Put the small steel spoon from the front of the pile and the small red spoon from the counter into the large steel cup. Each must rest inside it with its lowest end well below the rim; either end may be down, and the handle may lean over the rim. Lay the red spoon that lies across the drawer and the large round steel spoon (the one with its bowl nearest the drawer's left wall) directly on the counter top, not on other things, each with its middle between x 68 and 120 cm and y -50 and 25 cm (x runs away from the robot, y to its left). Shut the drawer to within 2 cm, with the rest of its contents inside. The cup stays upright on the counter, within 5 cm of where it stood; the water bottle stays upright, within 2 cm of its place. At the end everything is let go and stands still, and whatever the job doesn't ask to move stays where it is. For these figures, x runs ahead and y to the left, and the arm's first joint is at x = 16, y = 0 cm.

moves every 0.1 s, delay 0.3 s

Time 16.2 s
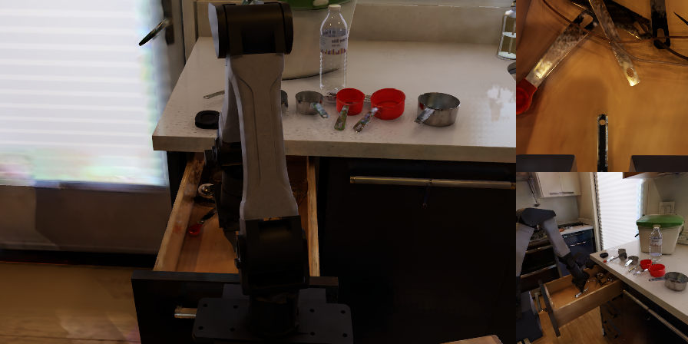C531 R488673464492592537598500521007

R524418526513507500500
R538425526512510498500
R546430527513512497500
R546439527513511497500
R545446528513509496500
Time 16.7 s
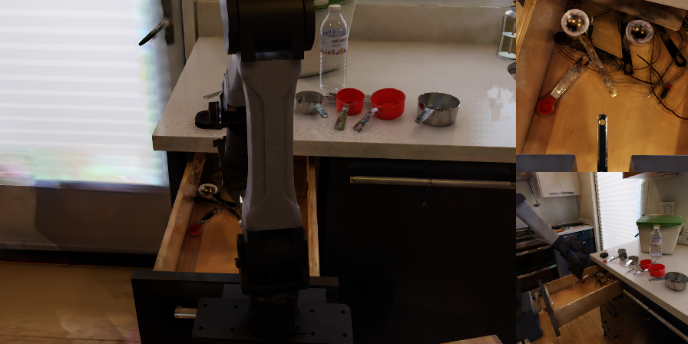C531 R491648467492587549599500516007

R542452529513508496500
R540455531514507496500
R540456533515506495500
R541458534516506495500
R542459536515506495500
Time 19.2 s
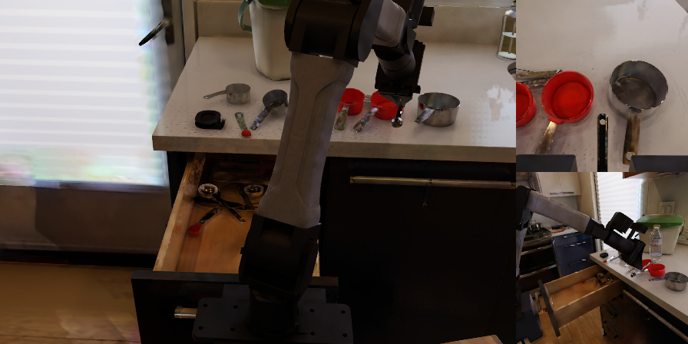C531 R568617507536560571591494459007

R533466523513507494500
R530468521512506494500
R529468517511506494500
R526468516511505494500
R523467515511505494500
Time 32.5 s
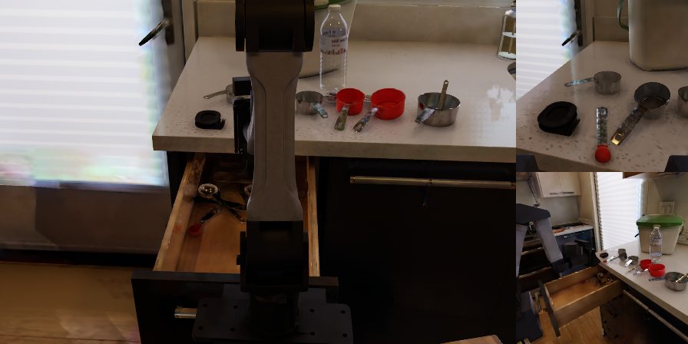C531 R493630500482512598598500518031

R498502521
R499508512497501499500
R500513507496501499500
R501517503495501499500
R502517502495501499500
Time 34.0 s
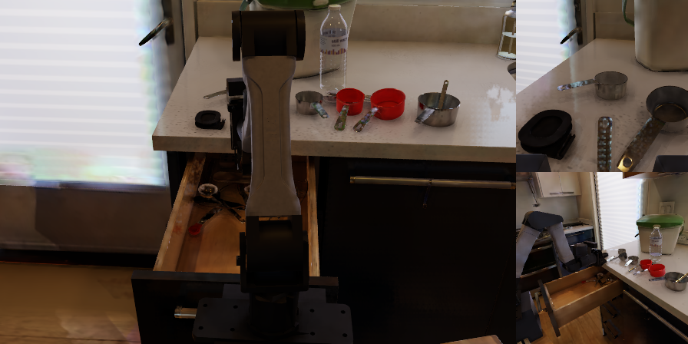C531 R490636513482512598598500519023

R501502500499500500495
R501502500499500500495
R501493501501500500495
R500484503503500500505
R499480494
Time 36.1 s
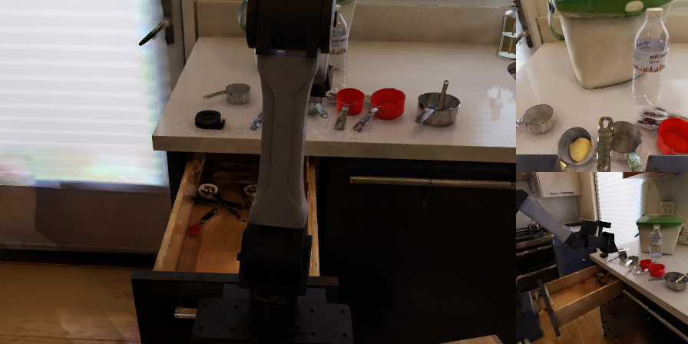C531 R520610515500527596600503499017

R541489501494507500500
R542497501492506500500
R541503500491506500500
R542504499491506500500
R542501499492506500500
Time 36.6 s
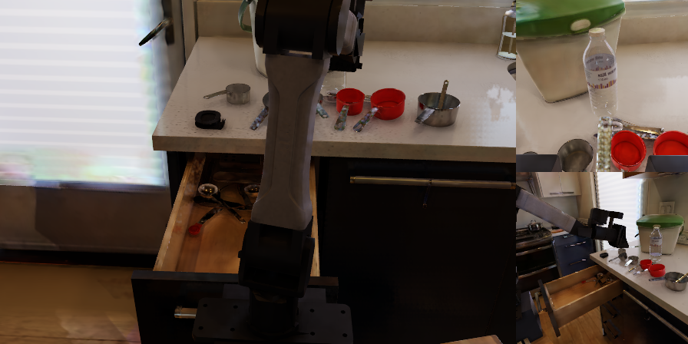C531 R537602518511532594599504487017

R541498500492506500500
R542497501492506499500
R542497501492507499500
R541499499492507499500
R541501498492507499500
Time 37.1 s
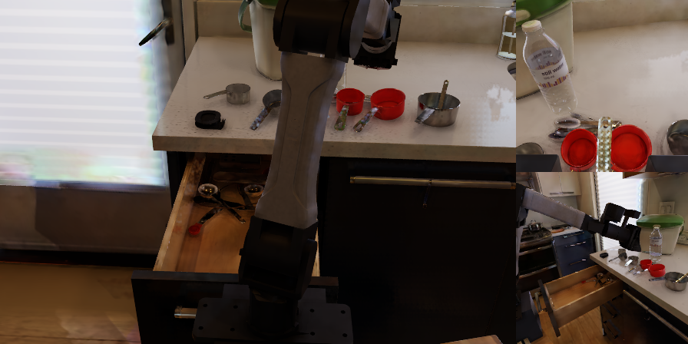C531 R555602519520542589597504476017

R539502497492507499500
R535501497493506499500
R528500497493505499500
R521500497495504499500
R517499498496503498500
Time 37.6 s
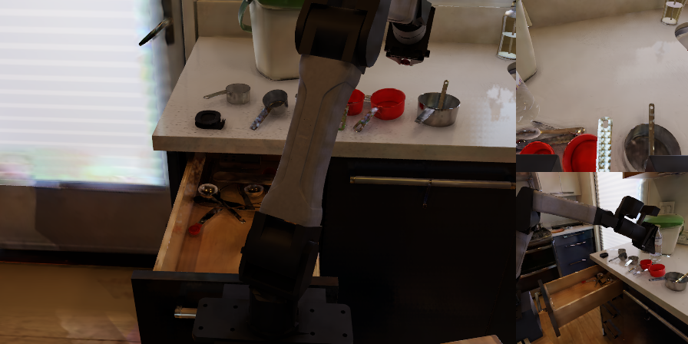C531 R571601520527549583594503467017

R514500497496502498500
R514499499497502498500
R515498499498502498500
R515497499498502498500
R515497499498502497500
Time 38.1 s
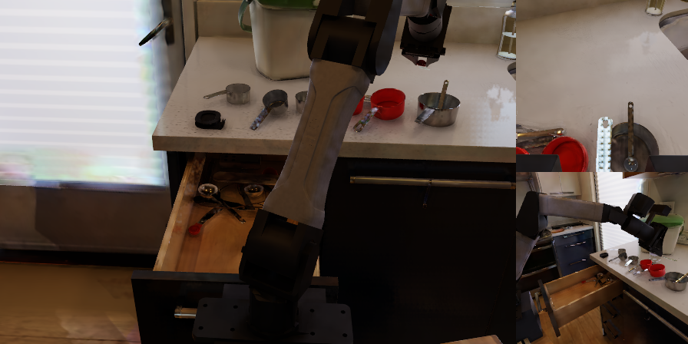C531 R578602520530554578593503463017

R514496499499502497500
R511497499499502497500
R508497499
R507497500
R506496500
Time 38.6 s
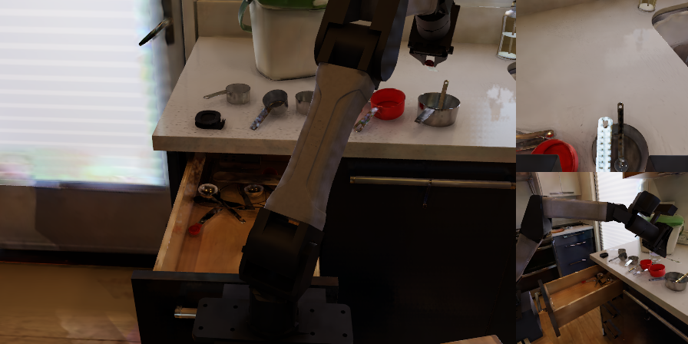C531 R582602520531556576592502461017

R506495501501500497500
R506495501501500497500
R506495501501500497500
R504496501
R503498501
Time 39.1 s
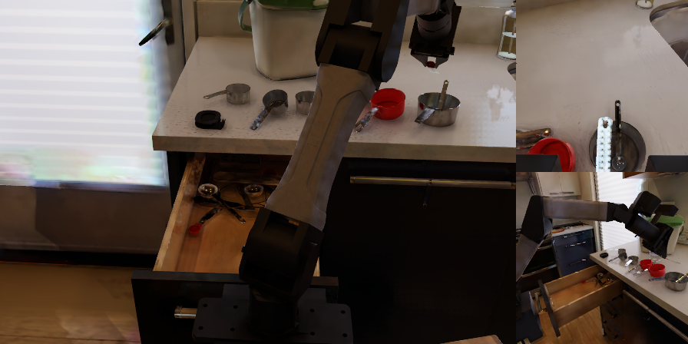C531 R582602520532557576592501460017

R501498501
R501498502
R500498502
R500498502
R500498502
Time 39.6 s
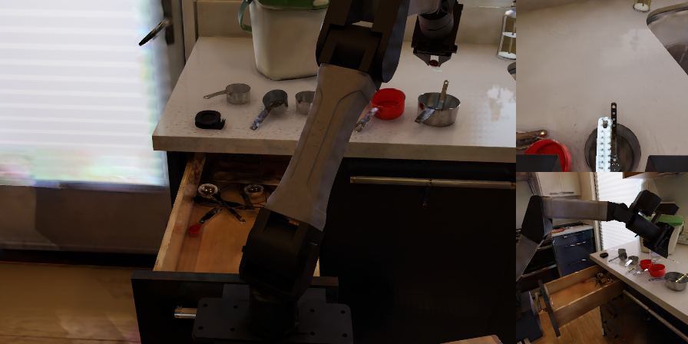C531 R583602520533557575592499460017

hold
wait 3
R500501499500494499500
R500502498499489498500
R501506498499489498500
R500509499498492500500
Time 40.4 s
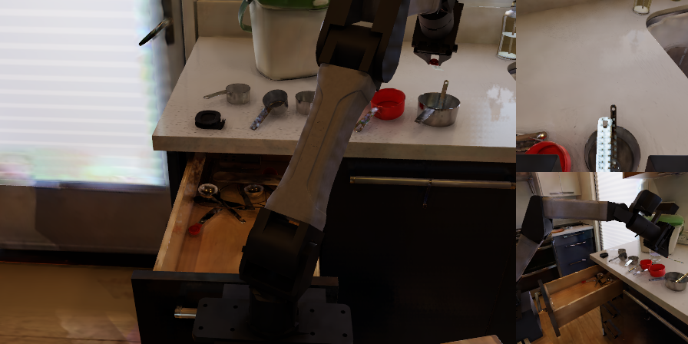C531 R584601520533556576592499460017

R498516501497495501500
R496522502497496503500
R495527500496497504500
R495528500496497504500
R495525500496498504500
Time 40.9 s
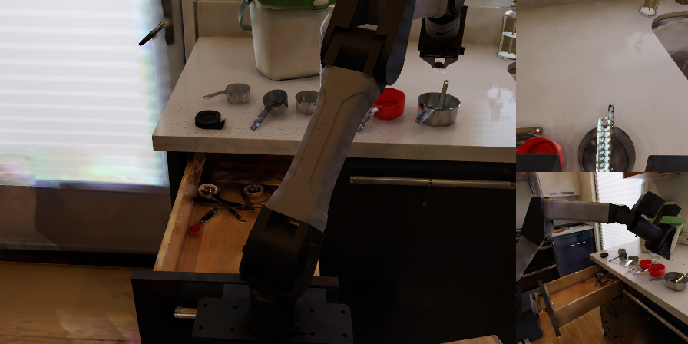C531 R586603519530556577594496466017

R495524499496498504500
R495521499496498503500
R495517499497498503500
R495514498498498503500
R495512498498498503500
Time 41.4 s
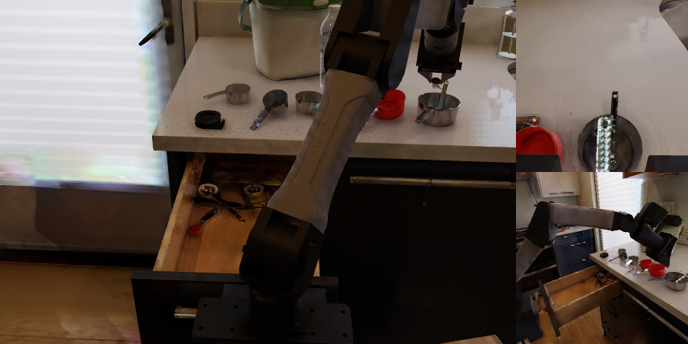C531 R586612520527560575594498467017

R495513498498498503500
R494516498497498503500
R494515498497498503500
R494513498498498503500
R495511498498498503500
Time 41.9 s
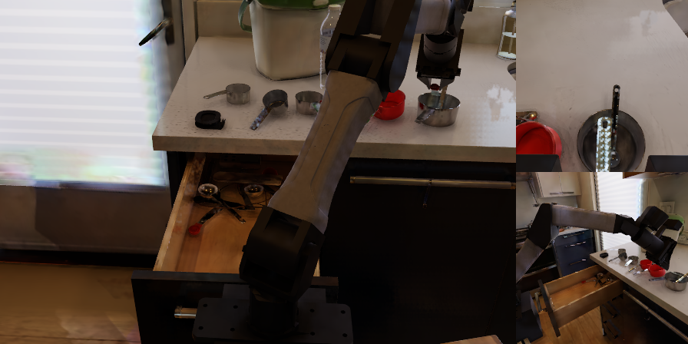C531 R586614520527562574595498467017

R495509498498498502515
R494508498498498502514
R495507498499498502510
R495507498499498502500
R495507498499498502500
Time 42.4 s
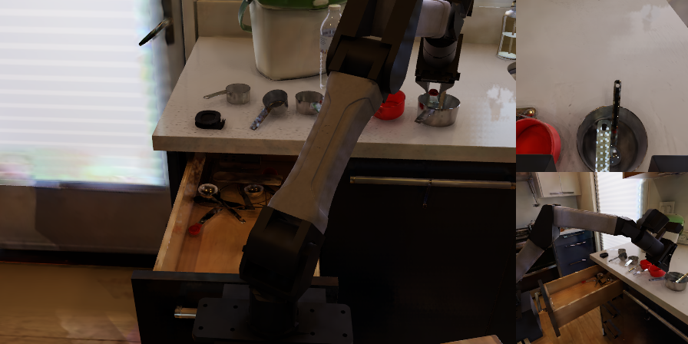C531 R586617520526563573595499468027

R495507498498499502500
R496507497
R497506497
R497506497
R498505498
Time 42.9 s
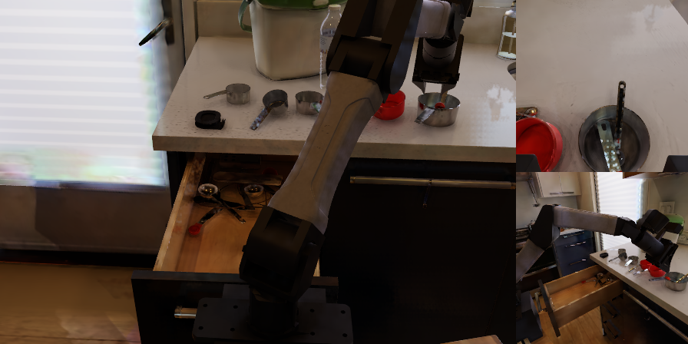C531 R585617520525563574595499469030

R499503498
R499502498
R499502499
R499502499
hold
hold
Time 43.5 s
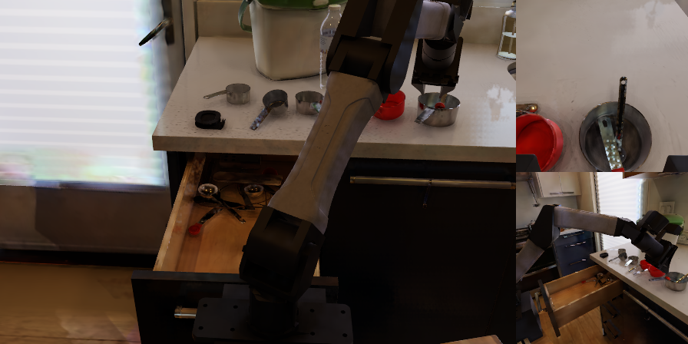C531 R585618519524564573595500469030

hold
R500487500502500499500
R500474499504500498500
R499452499508500495500
R499430498511500493500
R490427488510499494500
R482427480509499495500
R472442474506498498500
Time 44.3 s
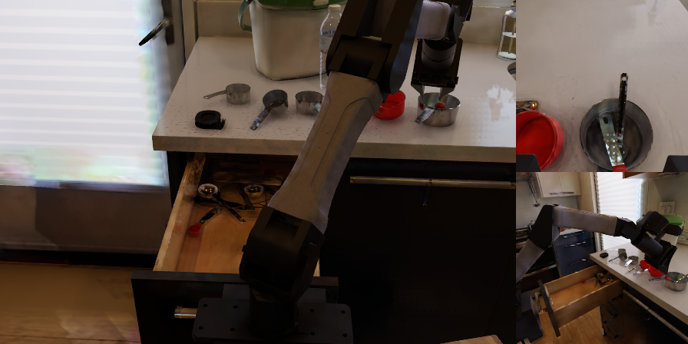C531 R584618518524565572595500469030

R468458475504498499500
R463477481503497501500
R459489485502497502500
R459491490503497501500
R461489493505498501500
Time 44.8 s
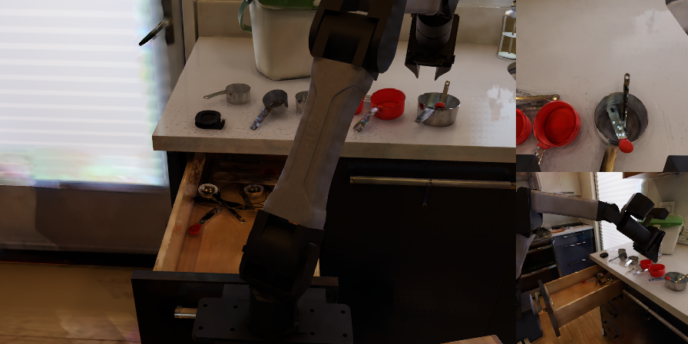C531 R576605509524563574595500470030

R464486496506499500500
R467484498507500499500
R468485499507500498500
R467487498507500499500
R468489498506501499500
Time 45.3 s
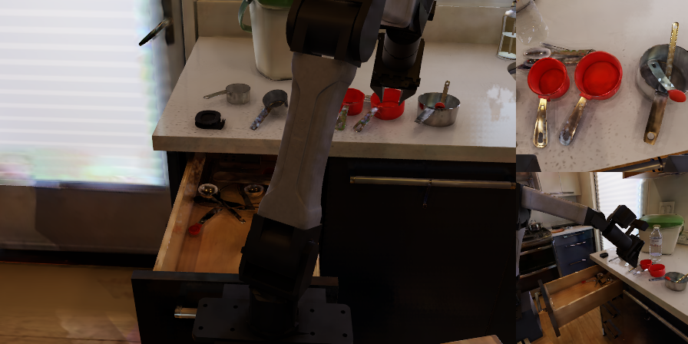C531 R558614501514571569597505474030

R468489499506501499500
R468489499506501499500
R469489499507501499500
R468489498507502500500
R468489498507502500500
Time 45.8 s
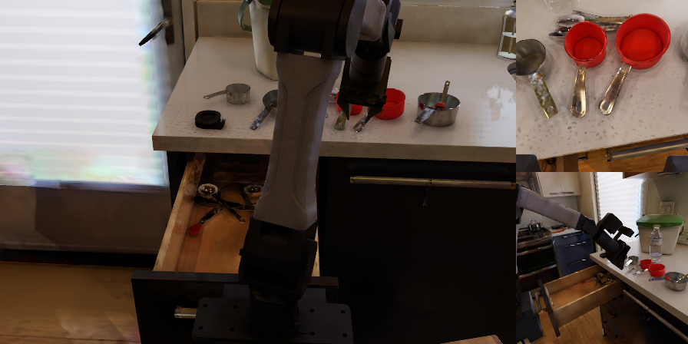C531 R543621496509574566597508478030

R468489499506502500500
R467489499506502501500
R467490499506502501500
R467491498506502501500
R466492498506502501500
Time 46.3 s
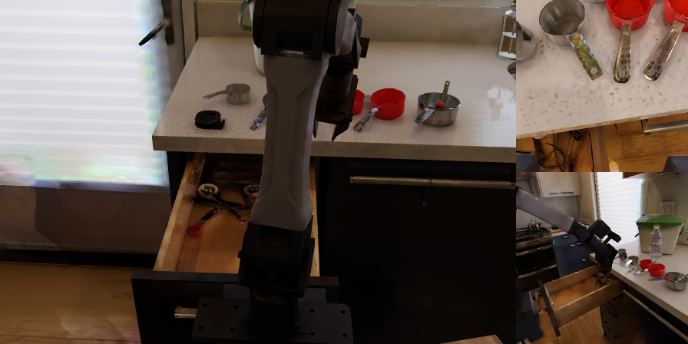C531 R527628491505577563597511480030

R466492498506502502500
R466492499507502502500
R466492500507502503500
R465492501507502503500
R465492502507502503500
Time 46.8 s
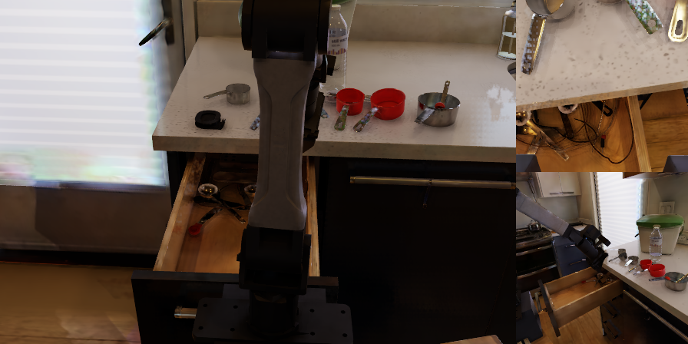C531 R511634485500580559597514482030

R465495503506503503500
R465497504506503503500
R467500505506503503500
R469508507506503504500
R470517509504503504500
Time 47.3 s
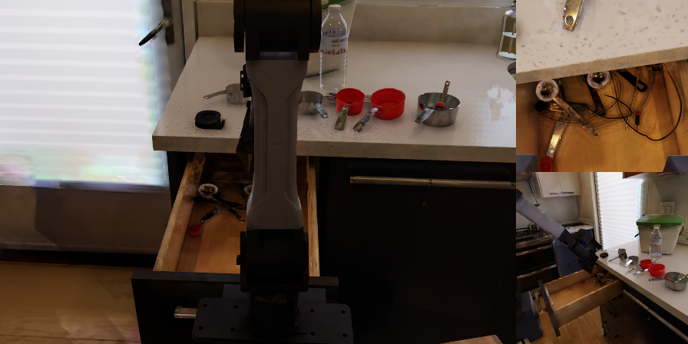C531 R496640480495582556597517484030

R472523510503503504500
R475524513503503503500
R479520516505503503500
R483515519506503503500
R486510521507503503500
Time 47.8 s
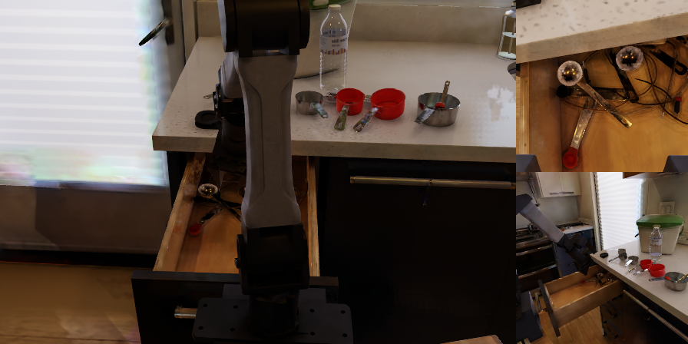C531 R483649478491584554597520485030

R488503521508503502500
R489499522508502502500
R489496522508502502500
R490495522508502502500
R491494522508502502500
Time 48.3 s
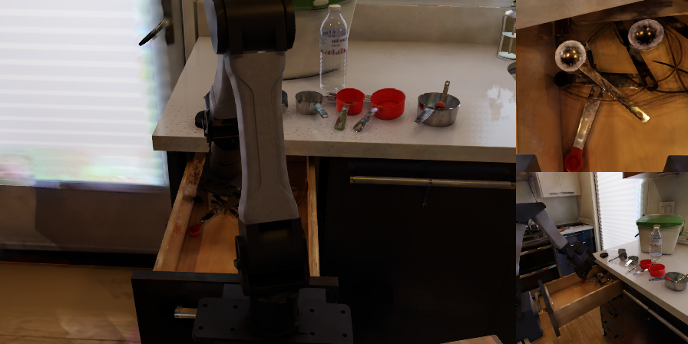C531 R478660478490585551596521483030

R491494523508502502500
R491493523508501502500
R490494523508501502500
R491491521508501501500
R492489521508501501500
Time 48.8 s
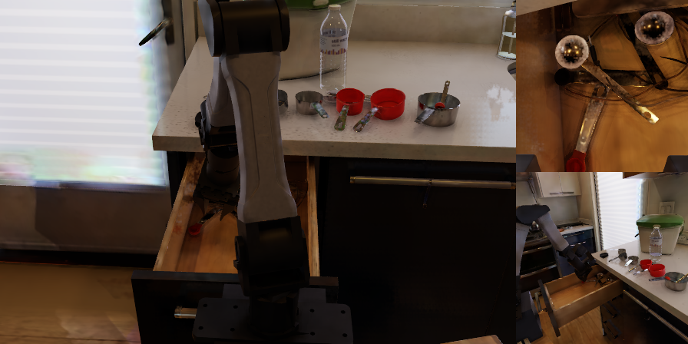C531 R476664478490585551596522483030

R494487520507502501500
R495487520507502501500
R496487519507502501500
R496488518507502501500
R496489516506501501500
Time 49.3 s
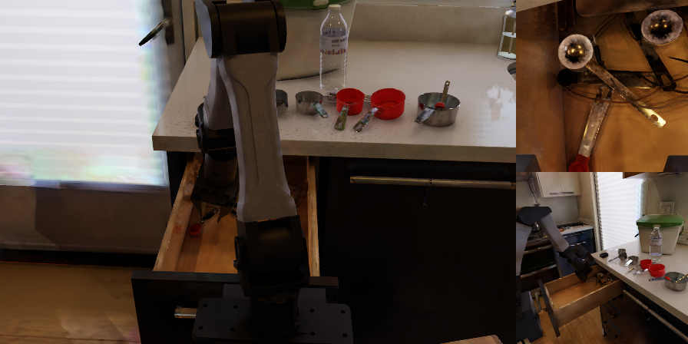C531 R474665479489585552596522484030

R497492511504501501500
R498495506
R500498502
hold
hold
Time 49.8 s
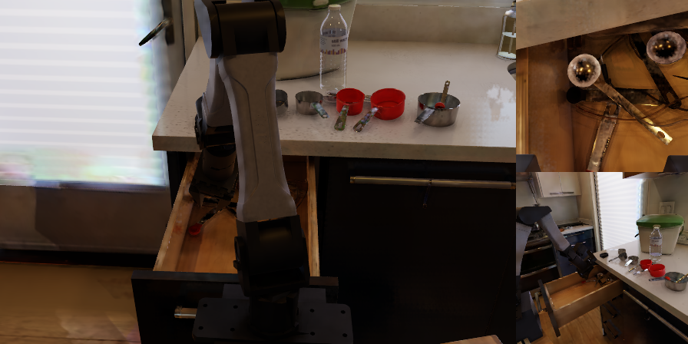C531 R473663484489582557596524484030

R498503509501500500500
R496506516502500501500
R496508518
R496511515502500501500
R497512511
R498511511
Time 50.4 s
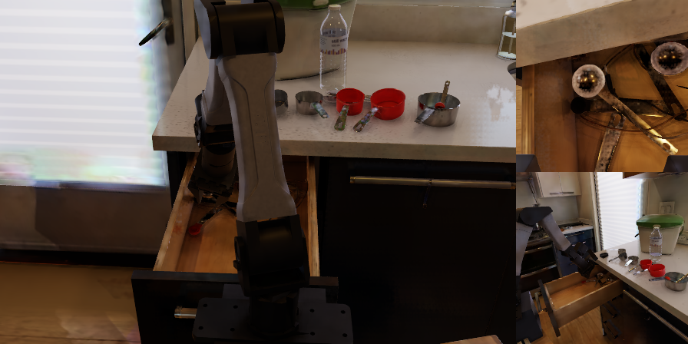C531 R473663488489580559596525484030

R498509510501500500500
R499507508
R499509505
R500512503
R500513502
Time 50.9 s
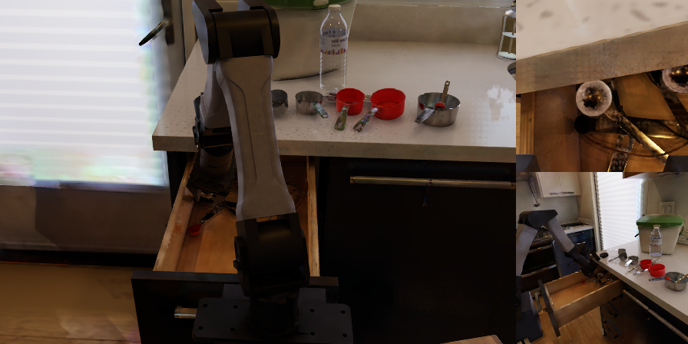C531 R471665493489579560595526484030

R501512501
R501509500
R501506500
R501505500
R501505500
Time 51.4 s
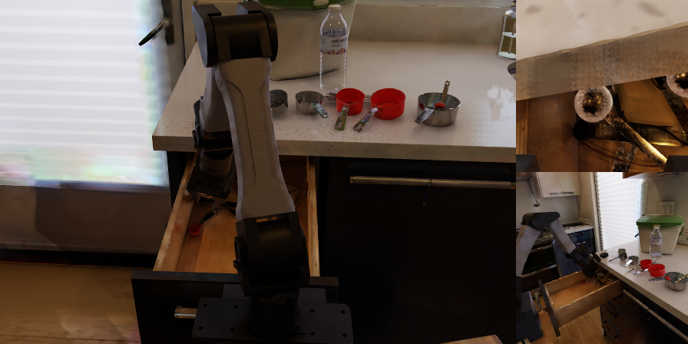C531 R471668494489579561595526484030

R501505499
R501504499
R501503499
hold
hold
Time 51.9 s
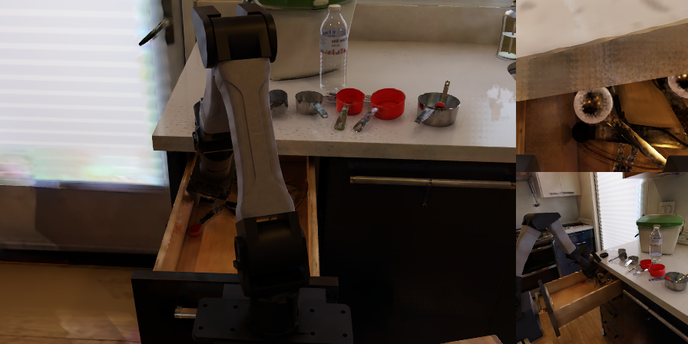C531 R471669495489579561595526484030

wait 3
R503506496499500500500
R505512492497500500500
R505516489496500499500
R504518487495500499500
R503513489496500499500
R503510490497500500500
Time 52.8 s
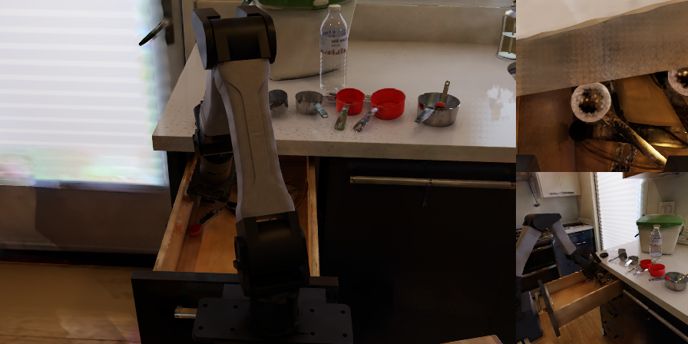C531 R471671494489579560595525484030

R503510489496500499495
R503510489496500499495
R503510488496500499492
R503509489496500499492
R503509489496500499492
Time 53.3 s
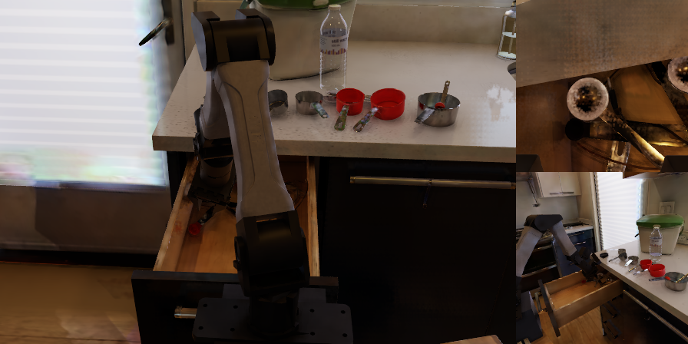C531 R471672494489579560595525484025

R503508489496500500495
R503508489496500500495
R503508489496500499495
R503508489496500499495
R503508489496500499495
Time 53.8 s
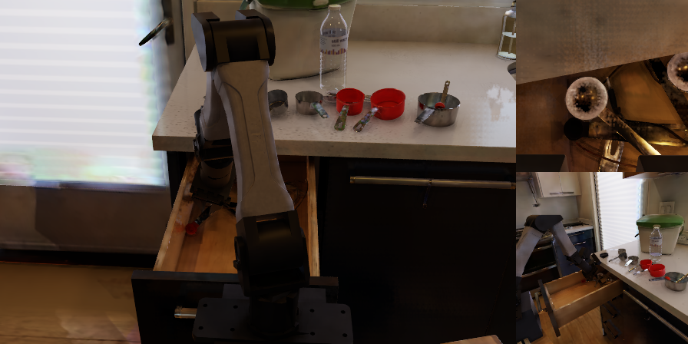C531 R471672494489579560595526484012

R503508488495500499495
R503509488495500499506
R503509488494500499500
R504511485493500498500
R504514483493500498500
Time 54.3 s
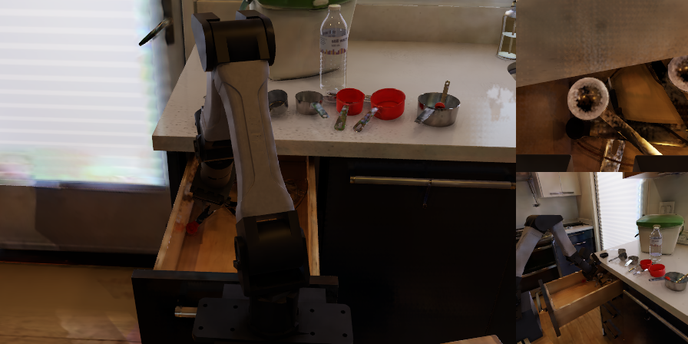C531 R471672495488578561595526484009

R507514473491500498500
R509514466490500498500
R510514460489500497500
R509514462487500497500
R508507468489500497500
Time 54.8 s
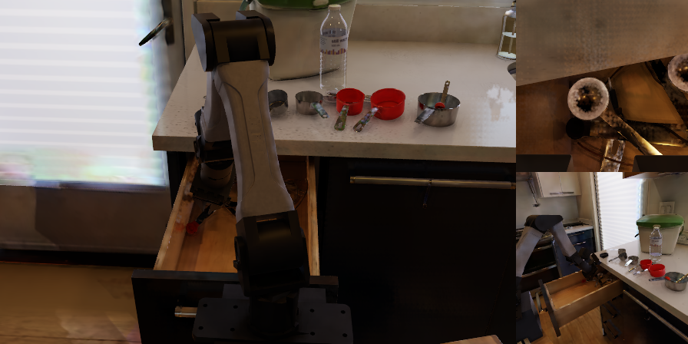C531 R471672494488577562595527485009

R508499474491500497500
R508494477493500497500
R507490481495500497500
R505491487496500498506
R504491493
